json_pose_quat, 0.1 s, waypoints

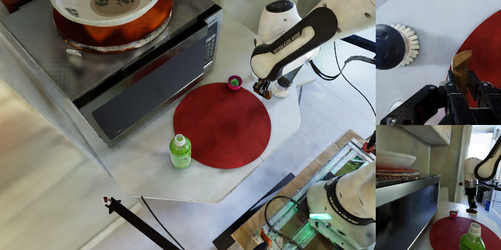R 409 -145 76, -16 -6 -99, -20 98 -2, 22. Camera 191 410 826, 34 -29 -89, -64 -77 0
{"arm": {"position": [0.409, -0.145, 0.076], "rotation": [0.081, 0.098, -0.992, 0.020], "gripper": 0.022}}

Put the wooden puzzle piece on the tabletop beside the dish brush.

{"arm": {"position": [0.428, -0.168, 0.065], "rotation": [0.094, 0.007, -0.996, -0.001], "gripper": 0.000}}
